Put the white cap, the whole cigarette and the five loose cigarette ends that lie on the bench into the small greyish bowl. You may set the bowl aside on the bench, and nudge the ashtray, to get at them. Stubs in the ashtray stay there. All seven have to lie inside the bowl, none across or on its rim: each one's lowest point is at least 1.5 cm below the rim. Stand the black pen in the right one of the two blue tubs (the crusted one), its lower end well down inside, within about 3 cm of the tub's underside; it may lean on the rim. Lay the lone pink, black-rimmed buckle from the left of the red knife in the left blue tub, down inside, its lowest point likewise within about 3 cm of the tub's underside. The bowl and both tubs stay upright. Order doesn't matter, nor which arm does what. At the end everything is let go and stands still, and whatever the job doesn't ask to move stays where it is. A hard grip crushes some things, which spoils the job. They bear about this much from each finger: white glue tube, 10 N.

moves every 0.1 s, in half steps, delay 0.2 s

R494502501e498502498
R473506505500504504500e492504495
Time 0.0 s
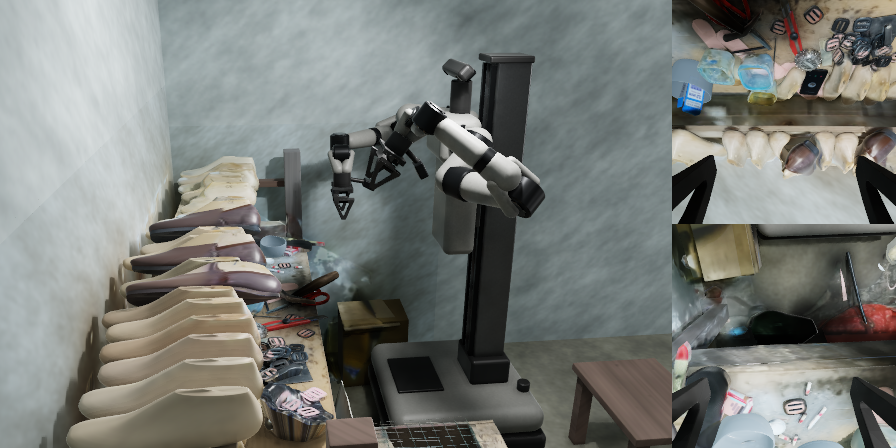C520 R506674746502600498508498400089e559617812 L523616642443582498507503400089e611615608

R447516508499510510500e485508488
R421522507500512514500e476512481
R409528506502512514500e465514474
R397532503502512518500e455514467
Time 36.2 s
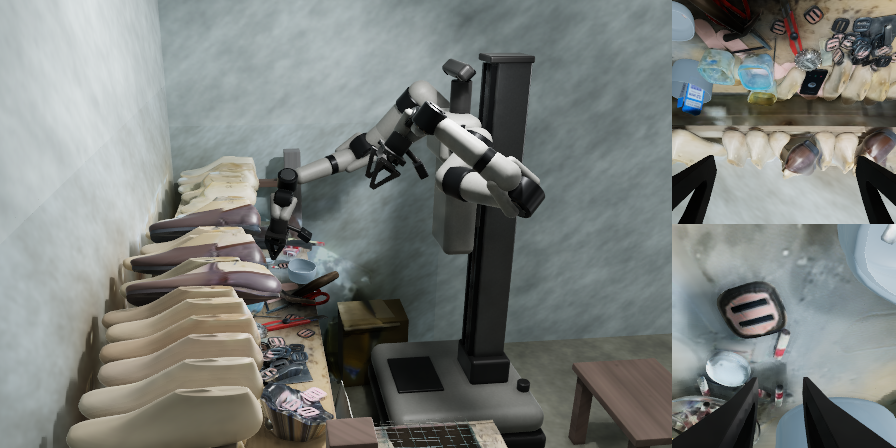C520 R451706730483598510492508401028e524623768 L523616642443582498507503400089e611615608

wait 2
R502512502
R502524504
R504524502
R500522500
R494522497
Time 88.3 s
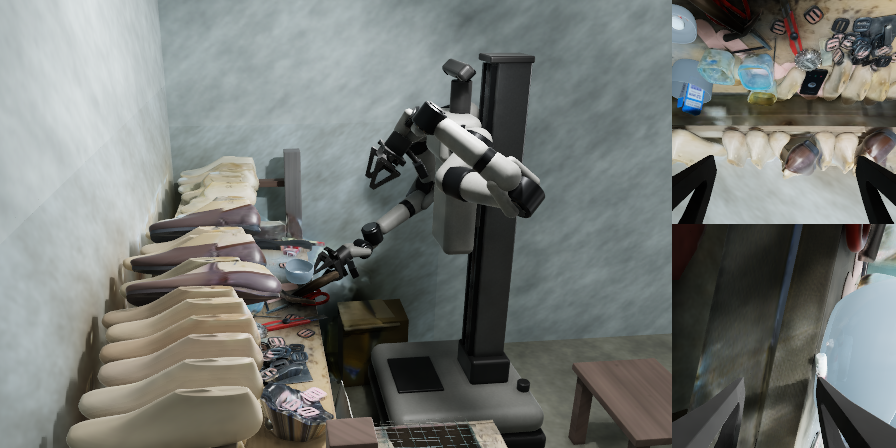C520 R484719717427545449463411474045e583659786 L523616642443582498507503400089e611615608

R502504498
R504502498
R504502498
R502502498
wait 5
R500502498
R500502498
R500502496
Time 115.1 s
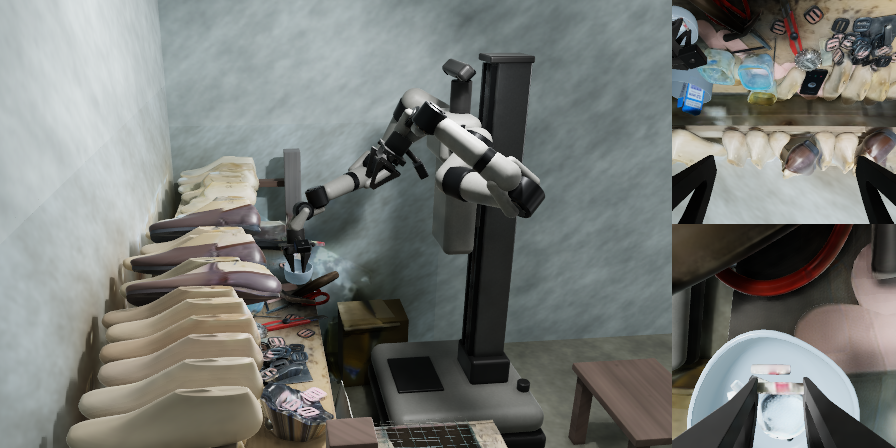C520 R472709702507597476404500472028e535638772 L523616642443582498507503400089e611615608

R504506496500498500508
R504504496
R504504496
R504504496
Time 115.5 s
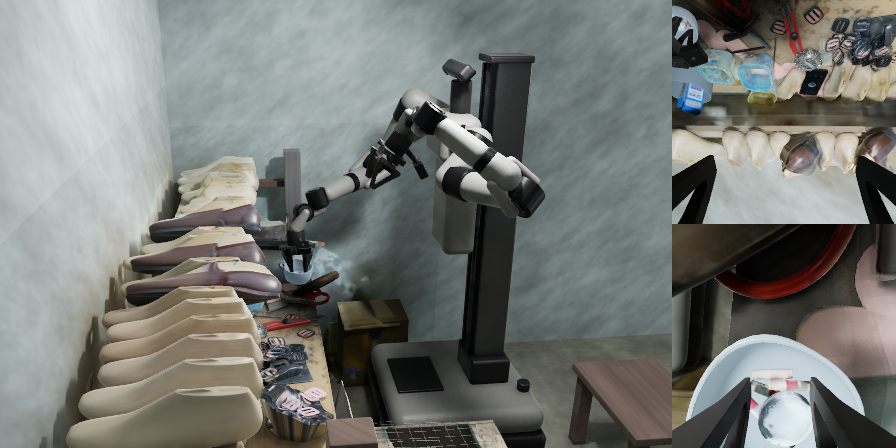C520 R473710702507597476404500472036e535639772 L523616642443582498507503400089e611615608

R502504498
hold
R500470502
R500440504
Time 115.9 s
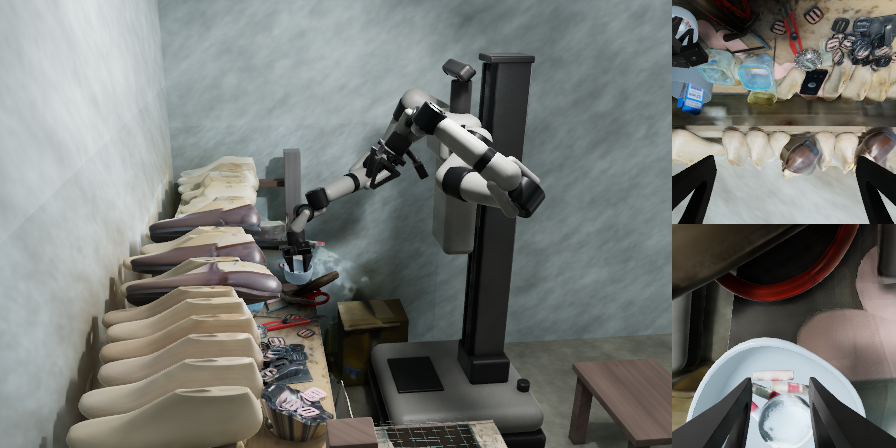C520 R473710702508597475404500472036e535638772 L523616642443582498507503400089e611615608

R496430504505486507500
R493442511511472513500
R496452514512466515500
R490450519514466518500
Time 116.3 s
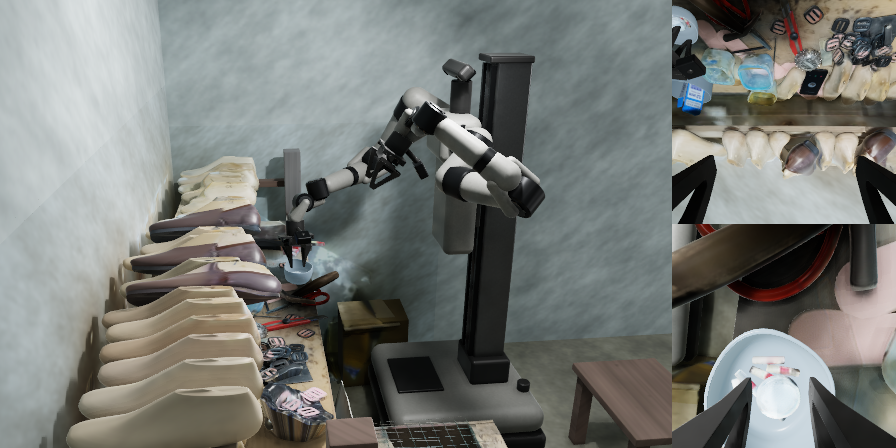C520 R472700701505597476406497466036e534635775 L523616642443582498507503400089e611615608

R492468515511480511500
R497486508506494505500
R504500504
R505502507
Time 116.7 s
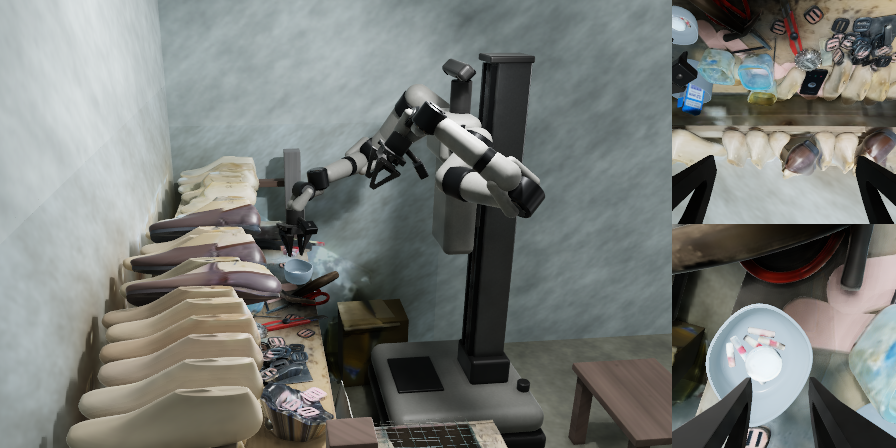C520 R470693703500598482414491450036e532629778 L523616642443582498507503400089e611615608

R503500506
R503500506
hold
hold
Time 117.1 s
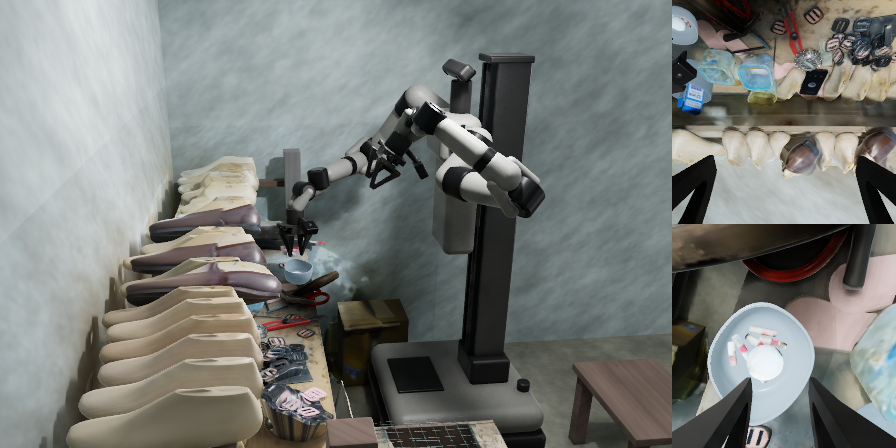C520 R471693703500599483414491450036e532628778 L523616642443582498507503400089e611615608

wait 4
R492502503502498504500e500500500
R471506511504494515500e498494500
R444508518509484529500e494488499
R418510529513476544500e492482499
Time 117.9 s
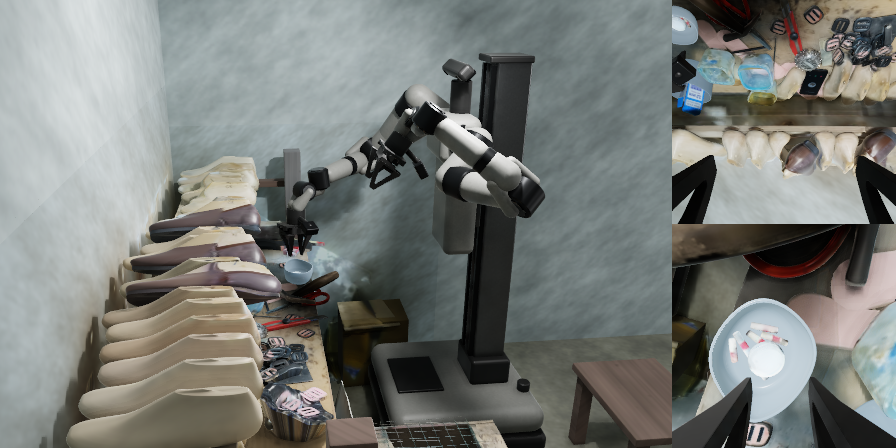C520 R470693704498599485415490448036e532628778 L523616642443582498507503400089e611615608

R403504535517468550500e488476499
R405502540522458551500e488472499
R413502543525450547500e486470496
R429506540528444539500e488468497
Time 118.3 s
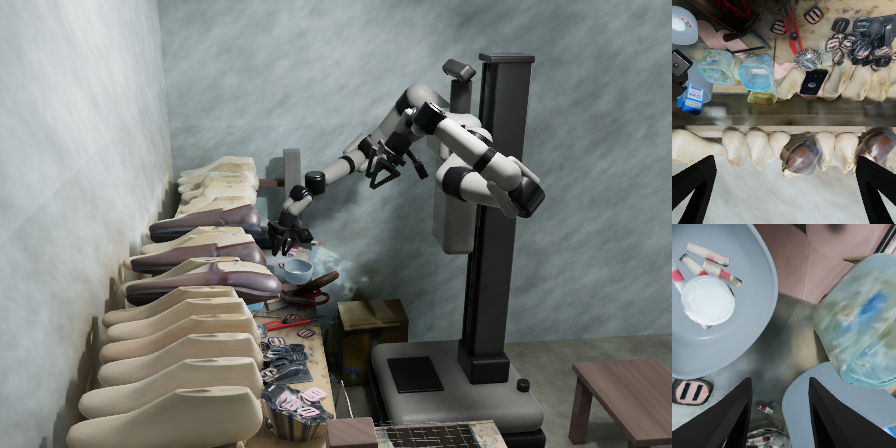C520 R454695709470595492433473430036e530625778 L523616642443582498507503400089e611615608

R447512546529442531500e488468497
R466518551530442521500e490468497
R482520556529446509500e490470497
R493522564528454501500e492474497
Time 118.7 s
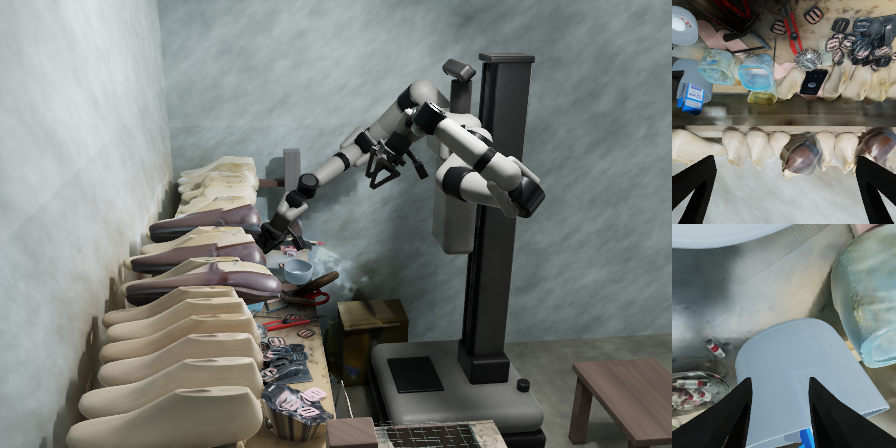C520 R442697717449586494470475408036e528619777 L523616642443582498507503400089e611615608

R499520562525464497500e494476497
R507516549519474494500e496482498
R505508531511486495500e498488500
R501500508502494498500e498494500
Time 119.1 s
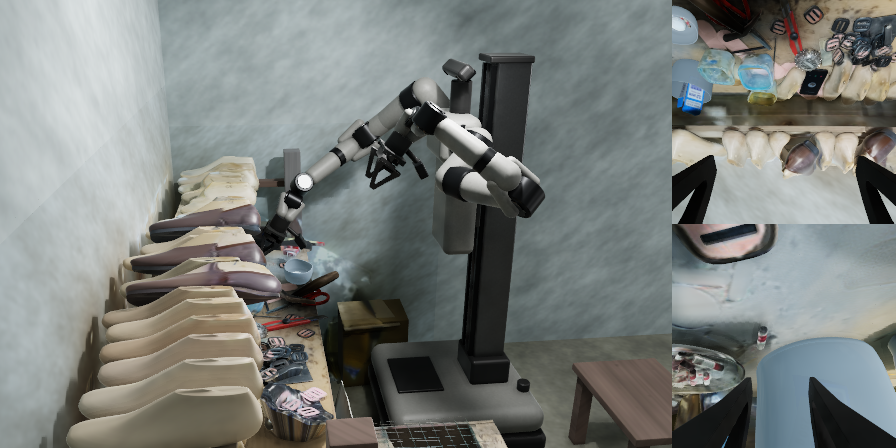C520 R441703730449586494506497400036e526614777 L523616642443582498507503400089e611615608

hold
hold
hold
hold
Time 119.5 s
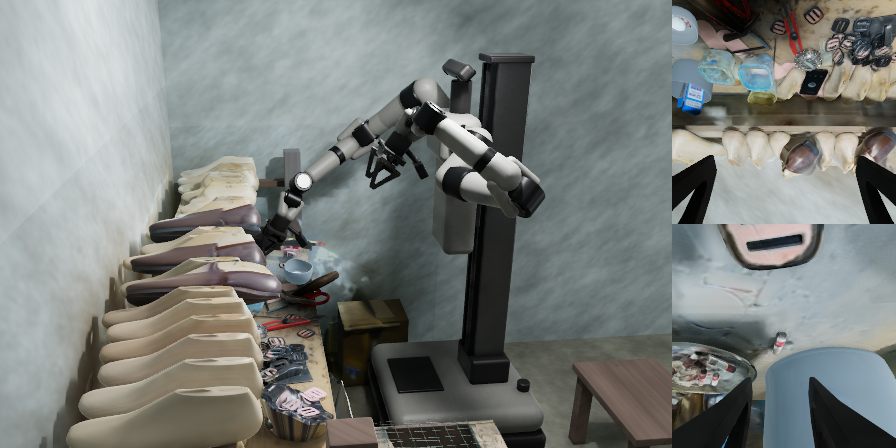C520 R441703733450587495510500401036e526613777 L523616642443582498507503400089e611615608

hold
hold
hold
hold
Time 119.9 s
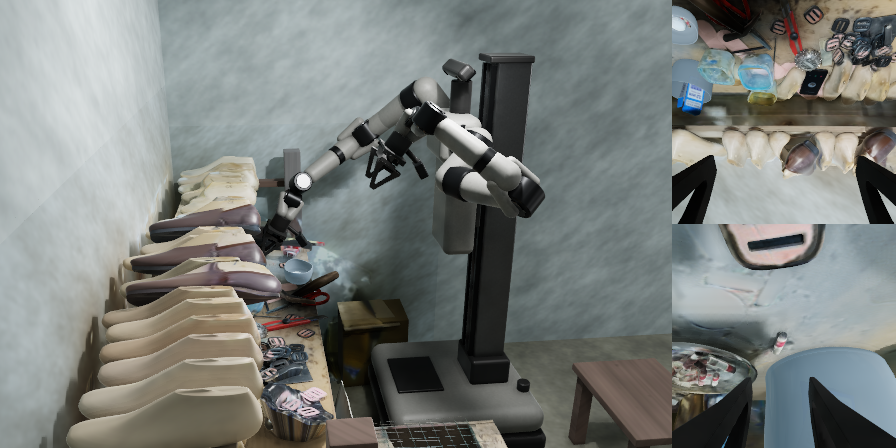C520 R441703733450587494511500401036e526613777 L523616642443582498507503400089e611615608

R494510497
R489520495
R487526490
R491524477
R488524481
R487526489
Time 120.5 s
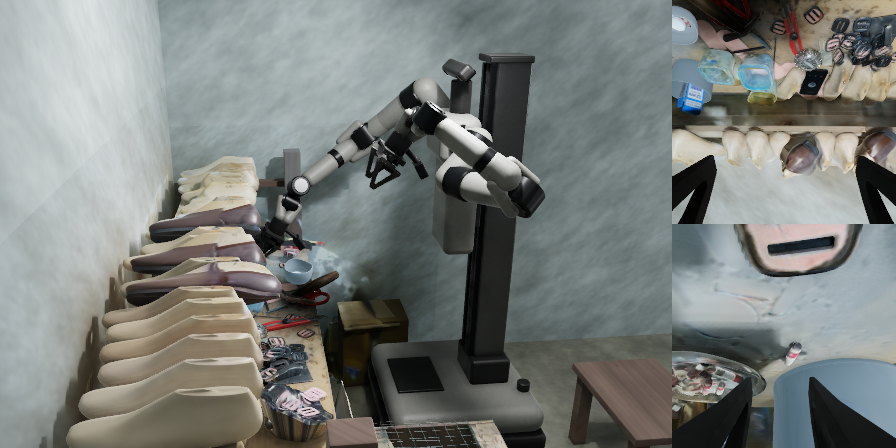C520 R439707734450587496511501401036e525615773 L523616642443582498507503400089e611615608

R489524491
R491518487
R491514489
R493510491
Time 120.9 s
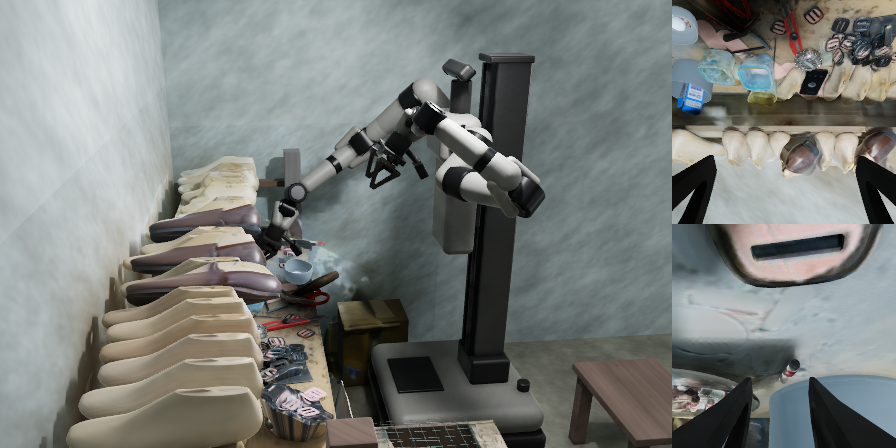C520 R437712734450587496511501401036e524618767 L523616642443582498507503400089e611615608

R497508494
R496506496
R494504499
R494504499498500500478
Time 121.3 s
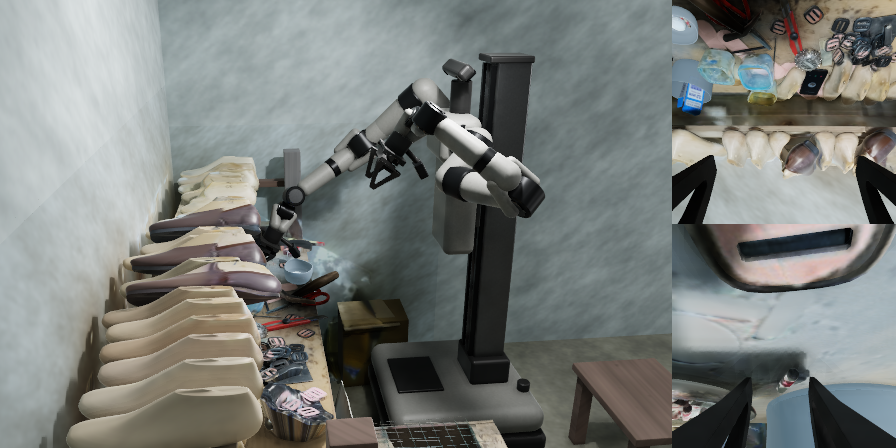C520 R436714733450587496511501401036e523619764 L523616642443582498507503400089e611615608

R498504496498500500478
R501504494498502500489
R501504492
R499502494498502500495
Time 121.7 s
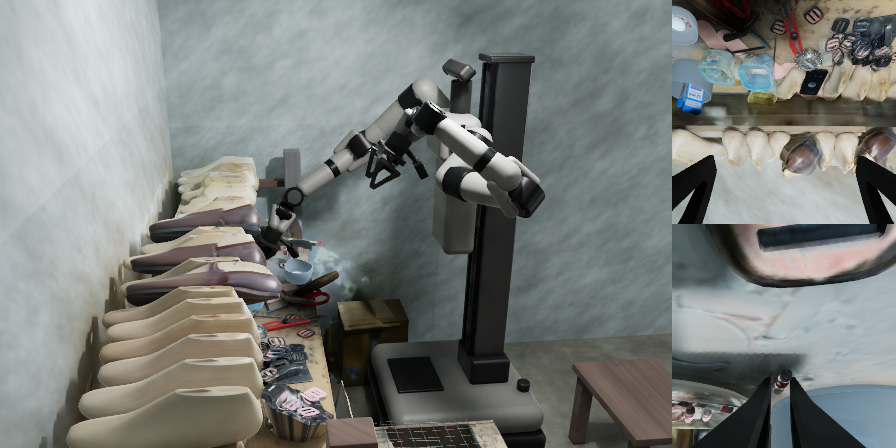C520 R434714734450587496511501401012e522619762 L523616642443582498507503400089e611615608

R499500494498502500495
R498500496
hold
R498500496
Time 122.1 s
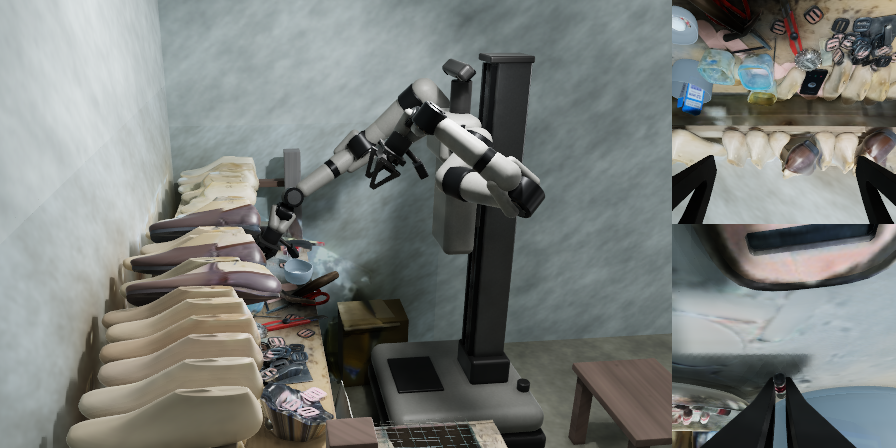C520 R435715734450587495511501401006e522620762 L523616642443582498507503400089e611615608

hold
R506488503500500500507
R509476505
R523462491493502493500
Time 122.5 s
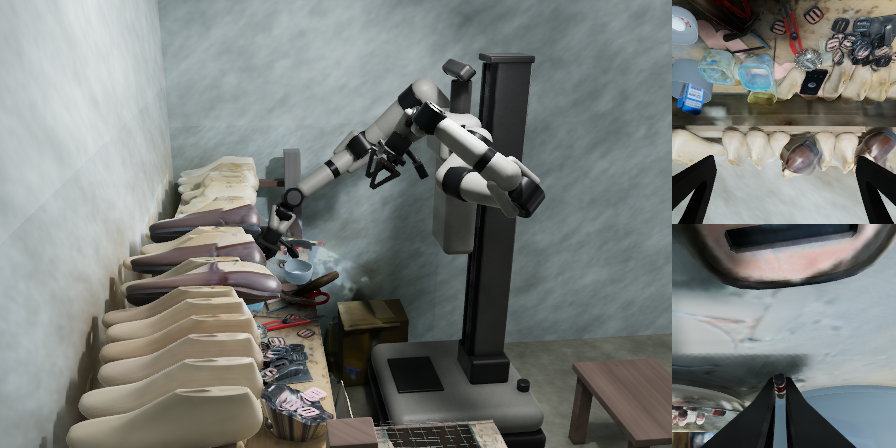C520 R435714733451587494511500401006e523619762 L523616642443582498507503400089e611615608

R528452483483506488500
R544440463481506486500
R559436454482506484500
R566434447482504484500
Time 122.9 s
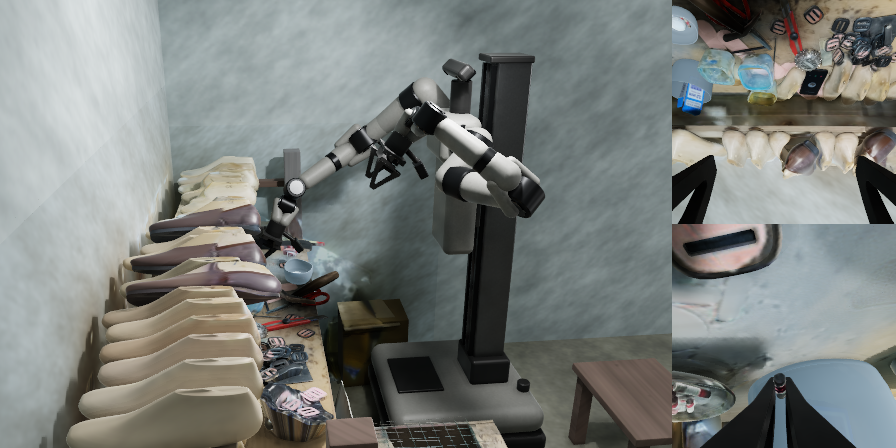C520 R440707727456589487508490401006e524616771 L523616642443582498507503400089e611615608

R564434451482506484500
R537464478491504491500
R510490501
R501504512
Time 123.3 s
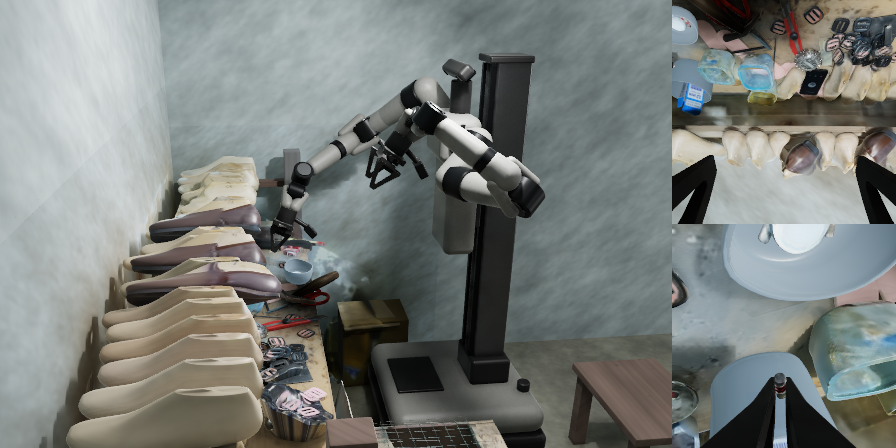C520 R453694715465590475503475403006e527610780 L523616642443582498507503400089e611615608

R501506510
R501506508
R501504506
R501502506
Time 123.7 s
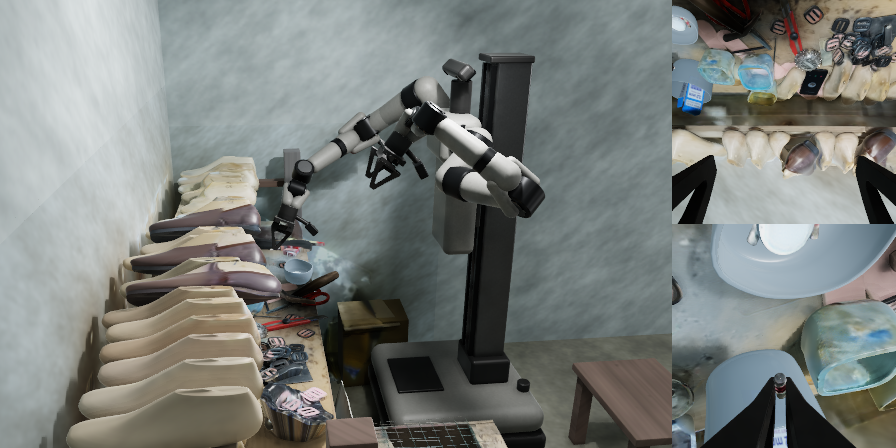C520 R453693715466590475503474403006e527609781 L523616642443582498507503400089e611615608

R500502504
hold
hold
hold
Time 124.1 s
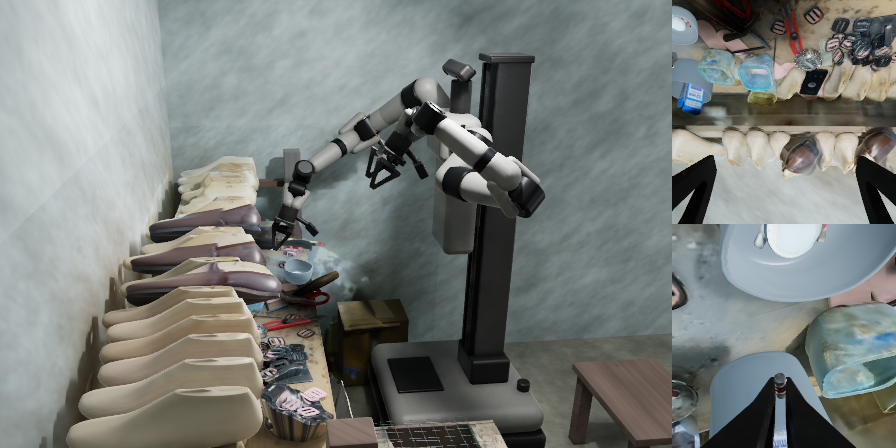C520 R453693716466591476503475403006e527609781 L523616642443582498507503400089e611615608

R509502491
R518504484500498500500
R525502477
R523500474498496500500
R525504477
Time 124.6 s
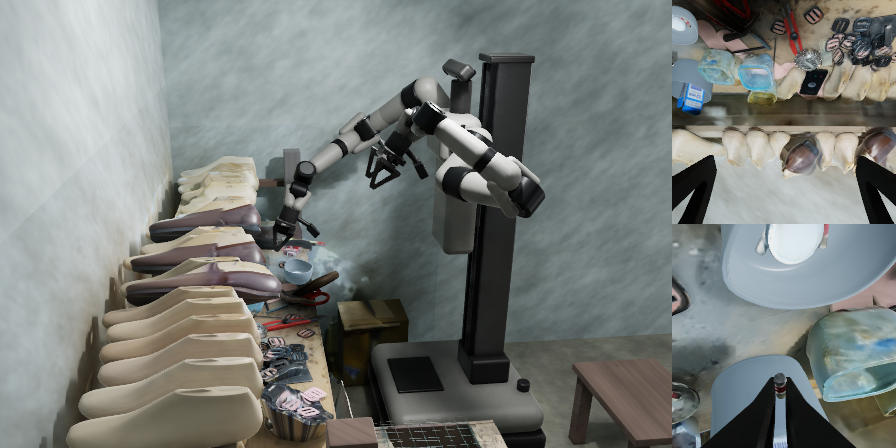C520 R455694715465591477503476403006e527609781 L523616642443582498507503400089e611615608

R525508479498496498500
R527510477
R525508475
R527506471
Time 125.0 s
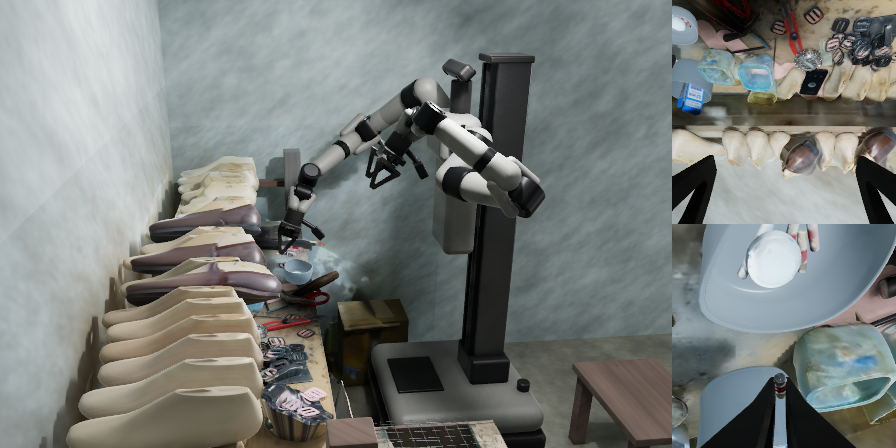C520 R459695711466591476505476403006e528610781 L523616642443582498507503400089e611615608

R527508473498496500500
R521506478
R518510480
R519512478
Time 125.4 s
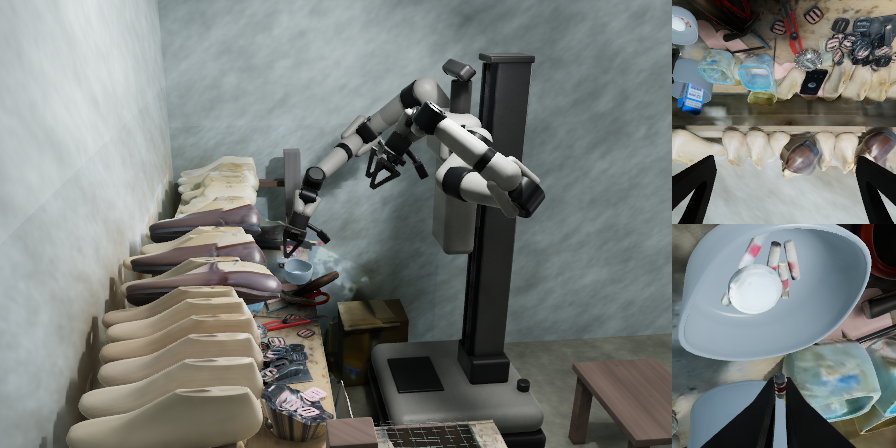C520 R463697708466591475506476403006e528611781 L523616642443582498507503400089e611615608

R523518476
R523518474500494500500
R521516474498494500500
R517510478
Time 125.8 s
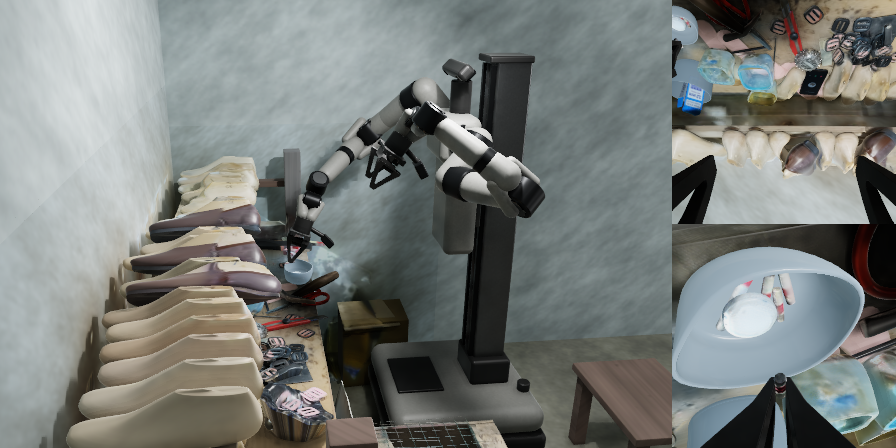C520 R466700706467591476505476403006e529613781 L523616642443582498507503400089e611615608

R514514481498496500500
R512520481498494502500
R512524479498494502500
R510518487
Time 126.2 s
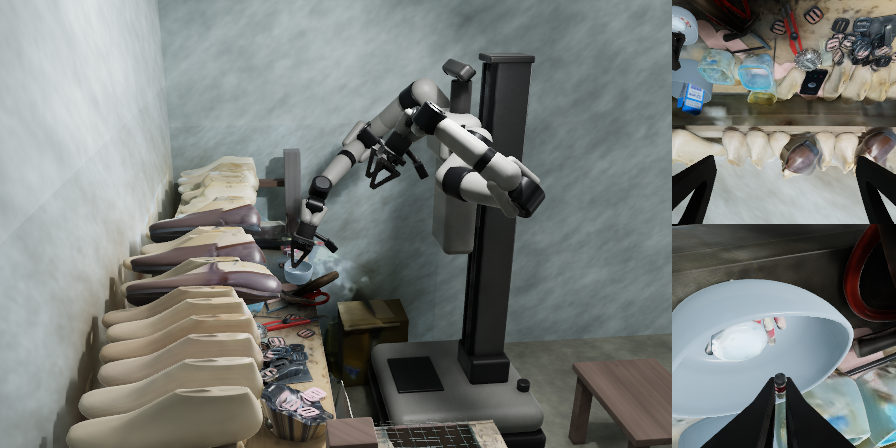C520 R469703704467591475507476403006e529615780 L523616642443582498507503400089e611615608

R505514491
R499514490498496500500
R501514492
R503508490
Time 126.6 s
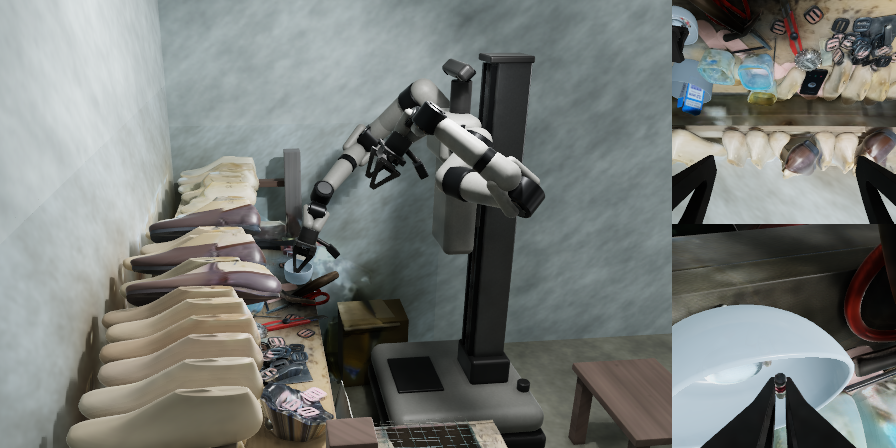C520 R470707702467591475509477403006e529618779 L523616642443582498507503400089e611615608

R501500488496496502514
R501498490496498502509
R501498492
R501498492
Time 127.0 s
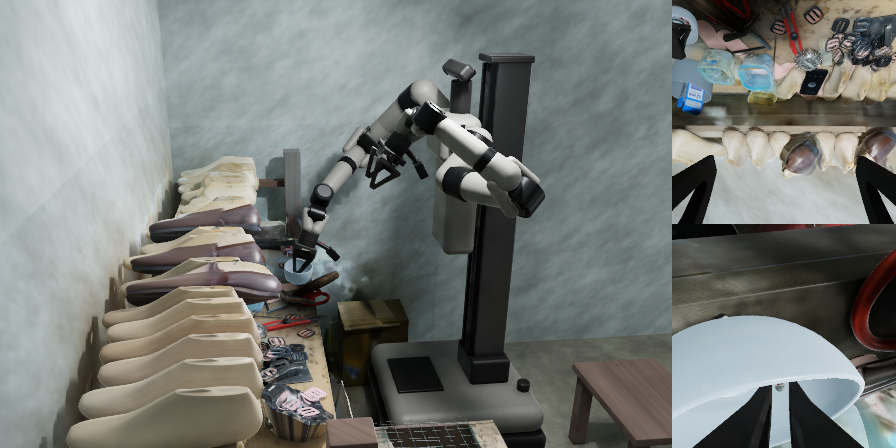C520 R470709702467591475510477403013e529619778 L523616642443582498507503400089e611615608

R501496492
R501496494
R502468498
R504440502
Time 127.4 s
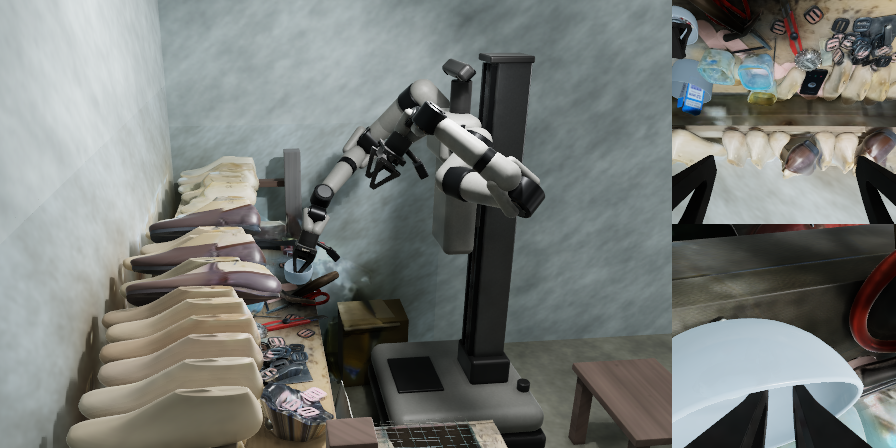C520 R470709702468591474510476403015e529619778 L523616642443582498507503400089e611615608

R496430502497514494500
R487444511498530486500
R487450505494536483521
R486448498494536483521
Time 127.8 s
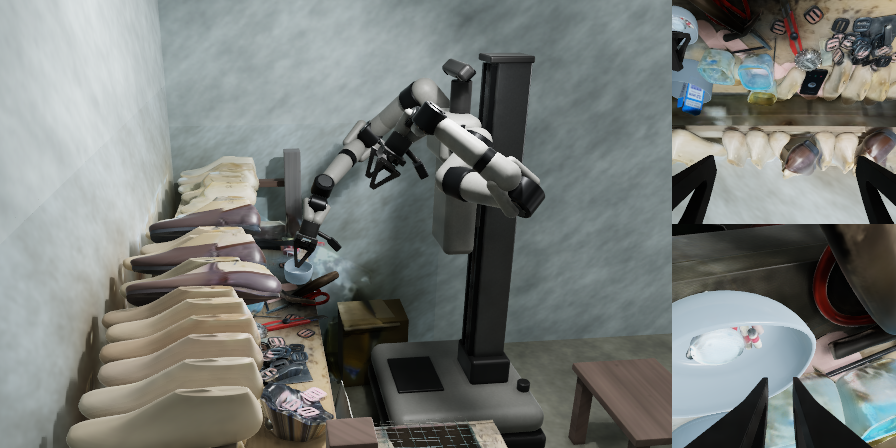C520 R471701700469591472508474404015e529615780 L523616642443582498507503400089e611615608

R488466501497520490513
R494486503
R502498502
R504500502
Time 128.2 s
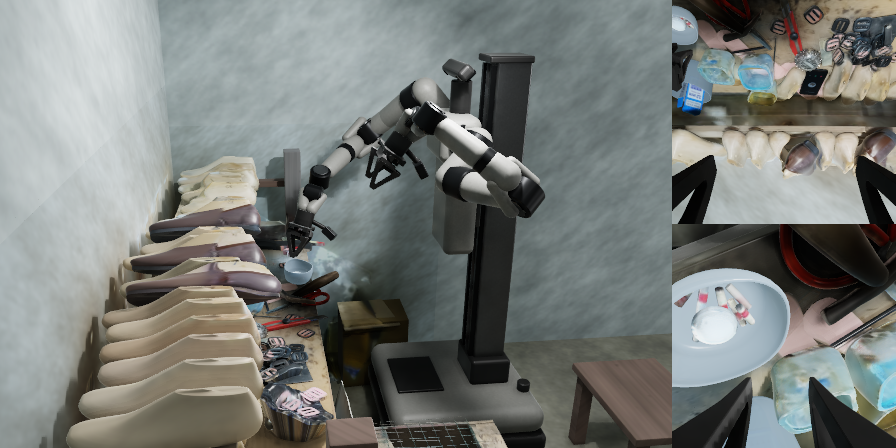C520 R469692700472593475484470406036e529613782 L523616642443582498507503400089e611615608

R504500504
R502500504
hold
hold
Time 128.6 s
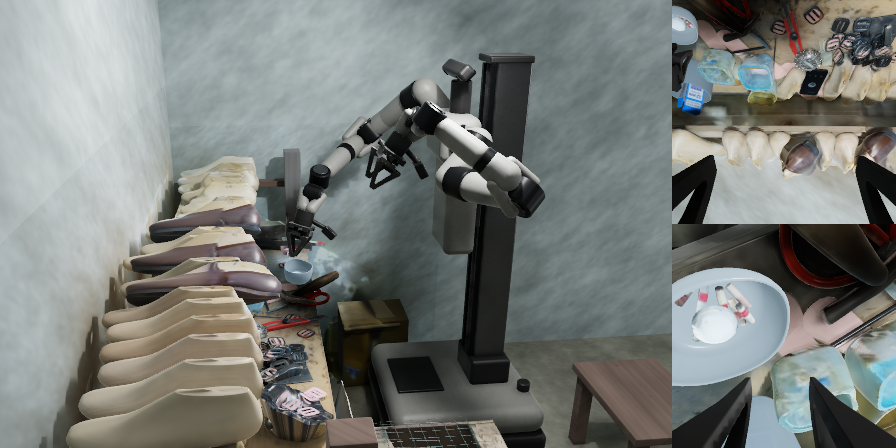C520 R469692700472593475484470406036e529613782 L523616642443582498507503400089e611615608

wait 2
R492496497498506500500e500502498
R471492491496518500500e495508489
R445486484490534499500e491518477
R430482476485548494500e486526464
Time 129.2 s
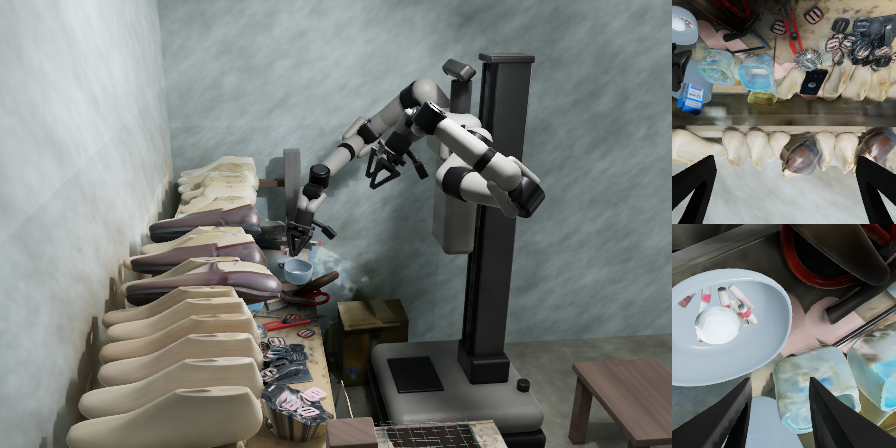C520 R469692700473593476483471406036e529613782 L523616642443582498507503400089e611615608

R428486474481560486500e485532456
R434492479480568480500e484534448
R450502480479570471500e486534444
R470512483478568463500e488534442
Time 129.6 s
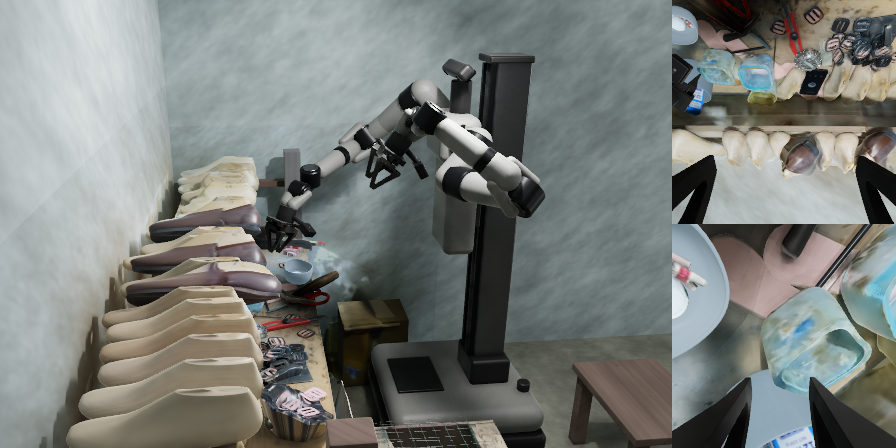C520 R453688698469593478445464424036e526617775 L523616642443582498507503400089e611615608

R490520481477564457500e492532445
R509526477479558455500e494526449
R521526476483548458500e495522453
R523520474486534466500e498516466
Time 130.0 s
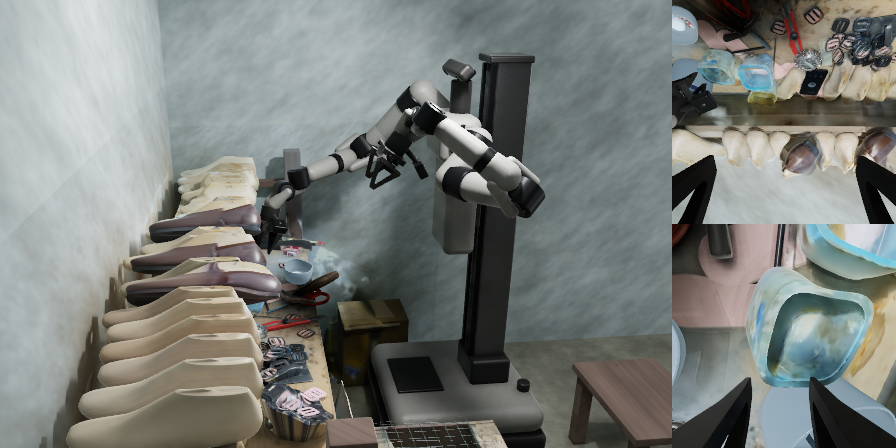C520 R446689696483596476409475466036e524623765 L523616642443582498507503400089e611615608

R516512482490520479500e500510478
R509508491495508491500e501504490
R504504496
R500504500
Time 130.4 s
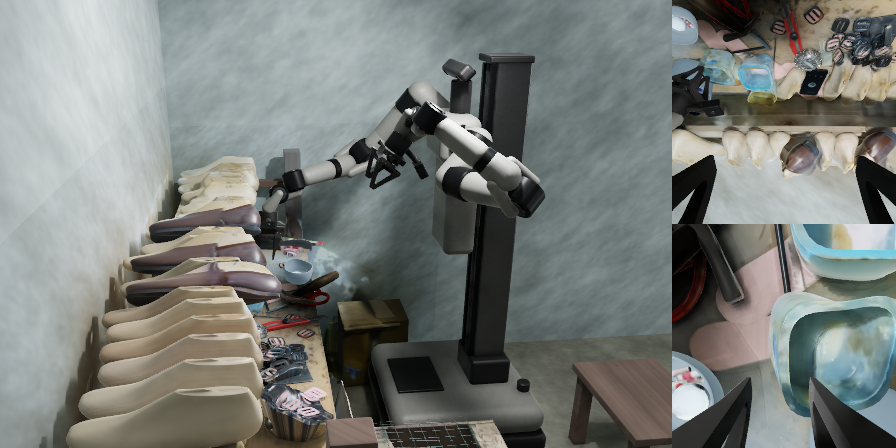C520 R449692693497595470401493488036e524626759 L523616642443582498507503400089e611615608

hold
hold
R500504500
hold
hold
